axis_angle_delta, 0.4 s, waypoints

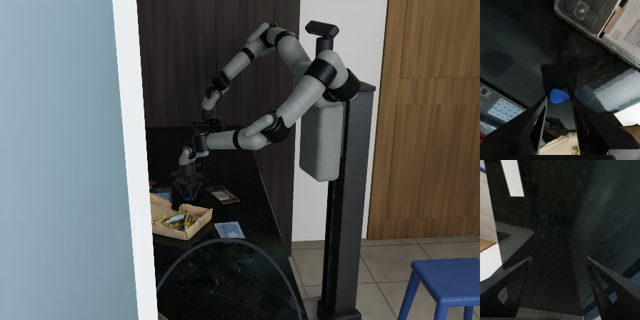R 292 -381 128, -3 0 -100, 100 0 -3, 90. L 462 -101 12, 1 0 -100, -53 85 0, 41. Camera 935 1691 827, -33 -88 -34, -94 35 0

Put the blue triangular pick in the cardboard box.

right position: 0.0 0.0 0.0; gripper: 8.9
left position: -0.3 -0.3 0.5; rotation: -0.29 -0.08 -0.95 0.6; gripper: 3.6
